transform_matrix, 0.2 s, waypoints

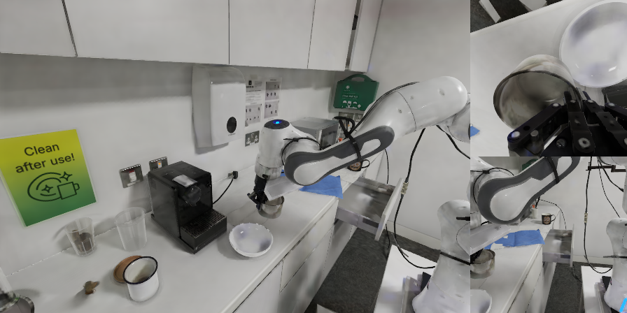R 568 221 143, 20 -11 -97, 29 96 -5, 6. Camera 187 778 602, 63 -69 -36, -74 -68 0
matrix: -0.935 0.291 0.203 0.568 0.274 0.956 -0.108 0.221 -0.226 -0.046 -0.973 0.143; gripper: 0.006

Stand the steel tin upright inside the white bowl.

matrix: -0.957 0.222 0.186 0.563 0.206 0.973 -0.105 0.257 -0.204 -0.063 -0.977 0.141; gripper: 0.000
